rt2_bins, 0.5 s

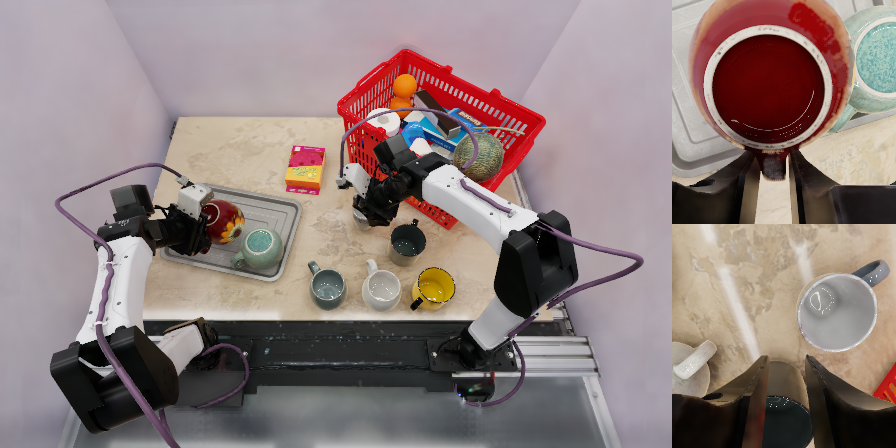R 309 -82 131, 15 46 -87, 95 -30 1, 30. L 248 328 131, 55 -32 -77, -49 -87 1, 21. Camera -108 11 855, 48 0 -88, 0 -100 0

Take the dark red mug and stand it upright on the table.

0 121 130 142 178 116 114 165 122 91 161 62 135 137 255
